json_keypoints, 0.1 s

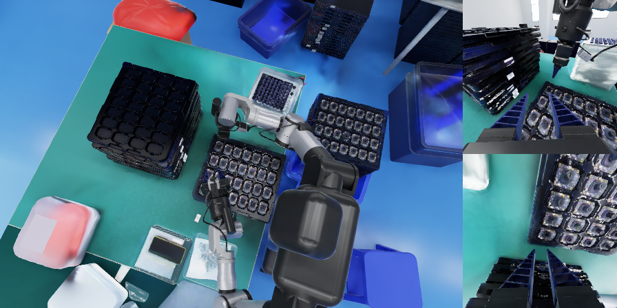R 432 -373 103, 7 6 -100, -25 97 4, 26. L 406 -179 194, 49 -83 -26, -86 -50 -1, 46. Camera 228 58 1381, 10 -27 -96, -95 -30 -1
{"right": {"points": [422.7, -379.8, 222.8, 437.4, -395.3, 102.5, 425.9, -351.0, 104.1]}, "left": {"points": [347.3, -79.0, 224.6, 377.5, -195.6, 193.3, 434.3, -162.5, 194.1]}}

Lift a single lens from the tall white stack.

{"right": {"points": [409.6, -403.1, 251.1, 430.2, -415.0, 131.2, 419.8, -370.4, 133.8]}, "left": {"points": [347.2, -79.0, 224.5, 377.3, -195.6, 193.2, 434.2, -162.5, 194.0]}}
